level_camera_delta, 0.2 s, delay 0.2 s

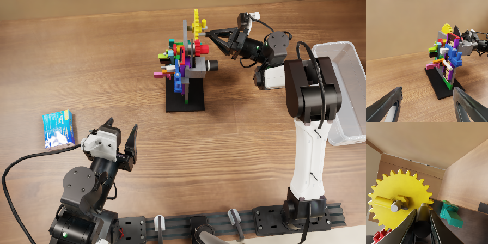R 85 731 568, -93 -11 35, -1 97 26, 15. L -143 648 248, 26 14 95, 96 0 -27, 57. Camera 891, -1 93 37, 100 1 0

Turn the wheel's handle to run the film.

R501491472500494498495 L500500500500500500501
